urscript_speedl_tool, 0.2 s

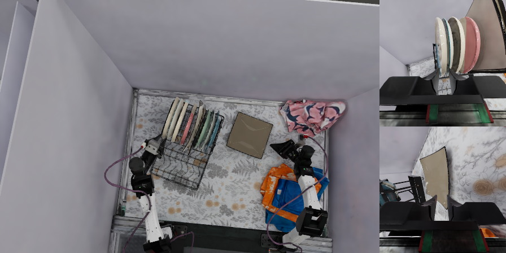R 460 1462 111, -46 57 68, 56 78 -28, 26. L -128 1196 128, 48 17 86, 88 -6 -48, 25. Camera 1533, 0 99 15, 100 0 0

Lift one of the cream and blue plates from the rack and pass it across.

speedl(in_tool([0.000, 0.000, 0.000, 0.00, 0.00, 0.00]), a=5) # right
rq_move(184) # right
speedl(in_tool([0.018, -0.002, 0.028, -0.01, 0.02, 0.00]), a=5) # left
rq_move(187) # left
